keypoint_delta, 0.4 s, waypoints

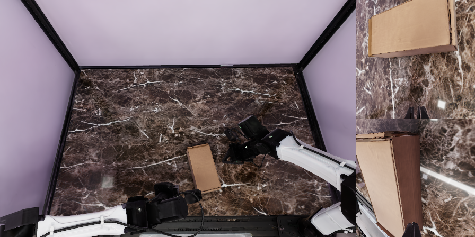R 179 834 203, -58 81 -13, 81 59 8, 2. L -13 798 95, 36 78 51, 17 48 -86, 3. Camera 908, -1 91 42, 100 1 0

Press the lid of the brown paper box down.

R494481510488489498478486499 L500500500502502496500498504
